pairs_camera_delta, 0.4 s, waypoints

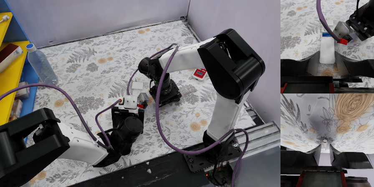R 141 14 827, 21 48 85, -39 -76 53, 31. L -38 87 767, 11 -56 82, 99 9 -7, 54. Camera 702, 0 -57 -82

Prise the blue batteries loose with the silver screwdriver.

R: position x=+1 y=+2 z=+2 rotation rx=+0.0 ry=-0.1 rz=+0.4 grip=-1 | L: position x=+0 y=+0 z=+0 rotation rx=+0.0 ry=+0.0 rz=+0.0 grip=-15
